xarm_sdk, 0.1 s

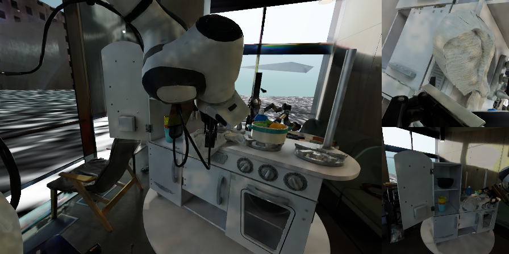R 493 -112 519, 69 28 -67, 62 25 74, 89. Camera 20 -301 660, 85 47 -24, 49 -87 3
arm.set_servo_cartesian([493.1, -112.3, 519.2, 132.2, 0.0, 112.2])
arm.set_gripper_position(850)

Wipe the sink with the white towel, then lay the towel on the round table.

arm.set_servo_cartesian([508.6, -106.9, 505.0, 132.3, 0.1, 112.2])
